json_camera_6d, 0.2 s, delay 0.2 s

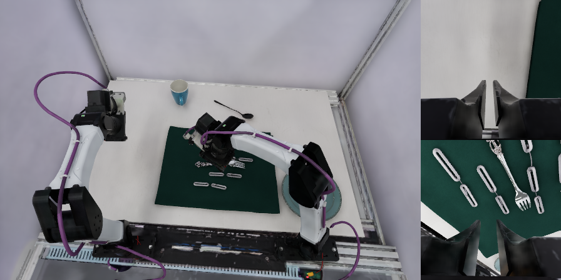R 42 96 922, -14 41 90, 55 -73 41, 24. L -312 -11 897, -1 -2 100, 100 1 1, 11. Camera 930, 1 -55 -84
{"right": {"position": [0.042, 0.096, 0.922], "rotation": [-0.827, -0.549, 0.122, 0.546, -0.731, 0.411], "gripper": 0.024}, "left": {"position": [-0.312, -0.011, 0.897], "rotation": [0.012, -1.000, -0.015, 1.000, 0.012, 0.007], "gripper": 0.011}}

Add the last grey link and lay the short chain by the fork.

{"right": {"position": [0.060, 0.073, 0.896], "rotation": [-0.553, -0.830, 0.076, 0.800, -0.504, 0.326], "gripper": 0.033}, "left": {"position": [-0.312, -0.011, 0.897], "rotation": [0.012, -1.000, -0.014, 1.000, 0.012, 0.007], "gripper": 0.010}}
